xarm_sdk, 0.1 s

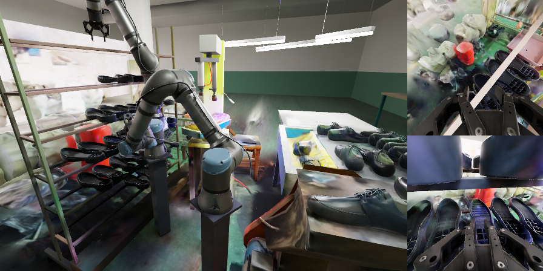R -157 478 112, -21 88 -42, 96 26 7, 28. L -161 678 700, 7 46 -89, 94 -32 -8, 66. Camera -449 -805 523, 57 75 -33, 79 -61 0
right.set_servo_cartesian([-156.7, 478.0, 112.4, 171.2, -64.7, 113.2])
right.set_gripper_position(273)
left.set_servo_cartesian([-160.9, 678.3, 699.8, -174.5, -27.1, 69.0])
left.set_gripper_position(641)

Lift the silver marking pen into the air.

right.set_servo_cartesian([-136.3, 439.8, 170.8, 179.8, -60.1, 103.6])
right.set_gripper_position(275)
left.set_servo_cartesian([-160.8, 678.4, 699.7, -174.5, -27.1, 69.0])
left.set_gripper_position(642)
